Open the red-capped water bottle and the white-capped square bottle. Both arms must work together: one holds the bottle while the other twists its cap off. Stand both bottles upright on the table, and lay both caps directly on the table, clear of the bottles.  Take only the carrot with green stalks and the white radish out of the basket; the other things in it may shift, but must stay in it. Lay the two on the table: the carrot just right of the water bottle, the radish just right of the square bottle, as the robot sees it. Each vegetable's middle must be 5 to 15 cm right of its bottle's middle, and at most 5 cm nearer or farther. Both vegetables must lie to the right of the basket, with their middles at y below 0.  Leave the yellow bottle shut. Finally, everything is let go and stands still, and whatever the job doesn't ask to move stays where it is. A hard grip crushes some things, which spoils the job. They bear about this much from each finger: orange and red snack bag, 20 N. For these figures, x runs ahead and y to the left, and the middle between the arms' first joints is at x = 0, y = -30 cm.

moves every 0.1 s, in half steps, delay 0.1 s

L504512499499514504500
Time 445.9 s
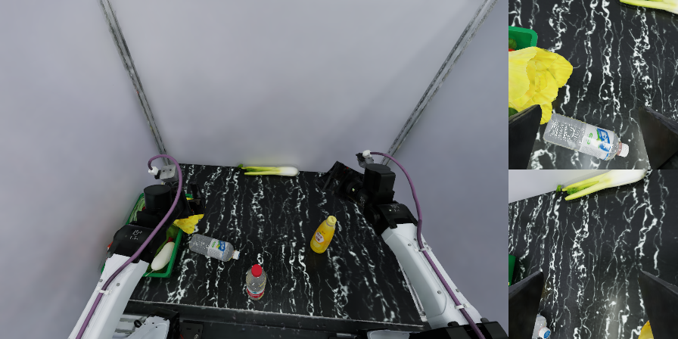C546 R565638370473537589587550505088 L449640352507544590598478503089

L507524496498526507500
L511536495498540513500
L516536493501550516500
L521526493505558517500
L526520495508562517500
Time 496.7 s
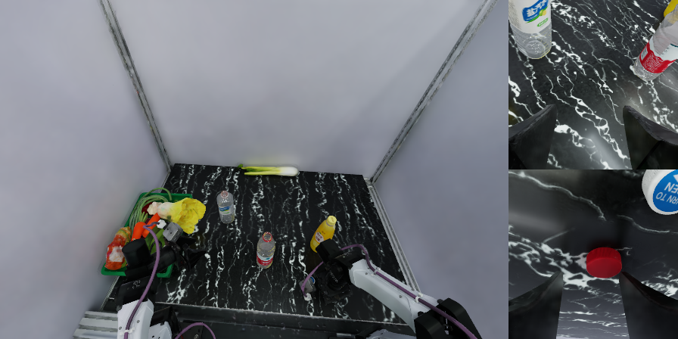C546 R580712306501600499474501597051 L453672329565525571576484437059

R553434491506530500500 L457518481479482512500
R561438486503534497500 L457516481479482512500
R563440481501534499500 L454514481480480514500
R554446484501530499500 L455508485484482512500
R558440486504532499500 L452508485483482514500
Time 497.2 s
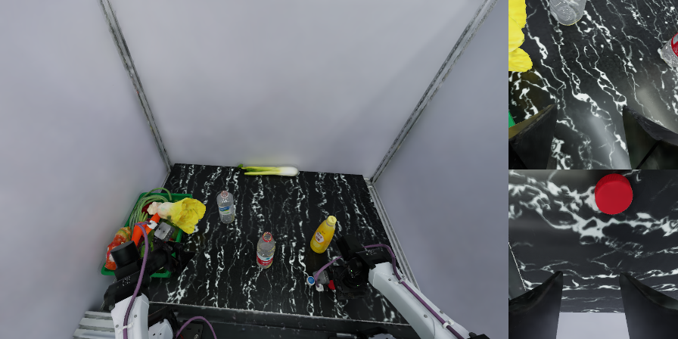C546 R592702305501600503499497600051 L443676327551539577586483452059

R558438486504532499500 L449510485480480514500
R550446488504528499500 L456504486483484511500
R553446488504532499500 L451506486483480514500
R551448484504534499500 L447506485480478517500
R558450486506542497500 L435508485477472519500
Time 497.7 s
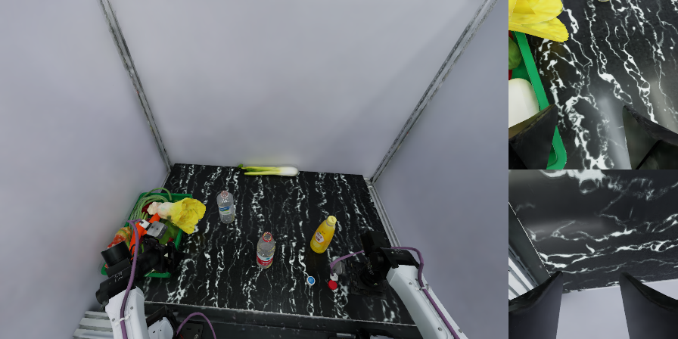C546 R603694302503600505521495598051 L433679326537550578593485466059

R560456487509544497500 L431506486476470521500
R538468491506532497500 L448506486480478517500
R533474494506528497500 L456504486483480514500
R527476496507524499500 L462500487484482512500
R530476499507526499500 L462498489486482511500
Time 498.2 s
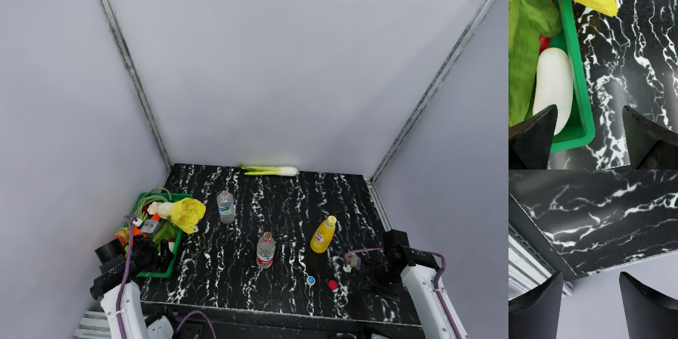C546 R612691299505600506540492591051 L423682325519563575598492482059

R527476502507524499500 L466494491487484510500
R518478505507518499500 L475492491491486505500
R510482507504512499500 L478492491493488504500
R506484506504508499500 L480492491493488504500
R503484509504506499500 L480490494493490504500
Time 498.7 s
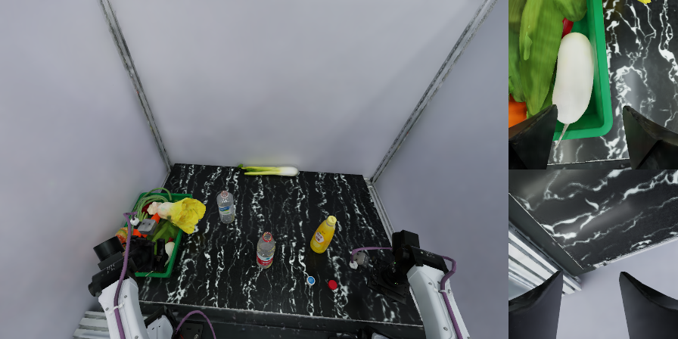C546 R615690298506600507548491587051 L418683324510569572599496490059

R503484509504506499500 L480488494493490504500
R503484509504506499500 L483488497494492503500
R503484509504506499500 L490486496497494503500
R503486506 L496486496
R500492503 L497484497
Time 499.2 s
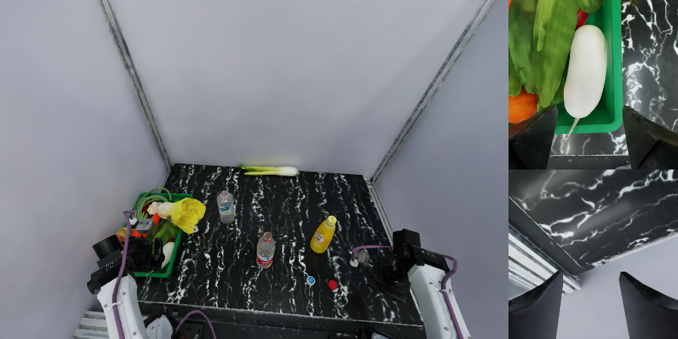C546 R616688300507599509550489586051 L415684324505572569600499495059

L500482497
L501482499
L501486499
L503492497
L504498496
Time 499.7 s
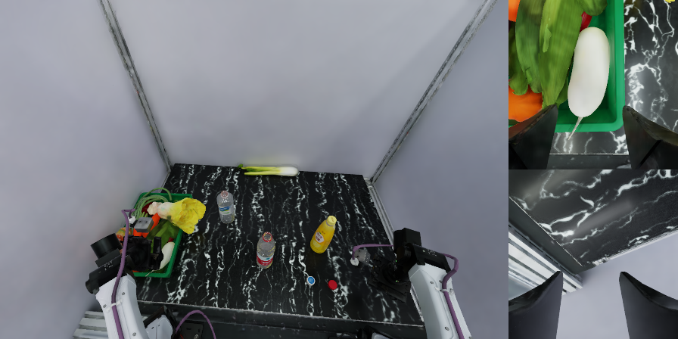C546 R615688299507599508551489585051 L414682324504571570600499495059

L506498497
L503498500
hold
hold
hold
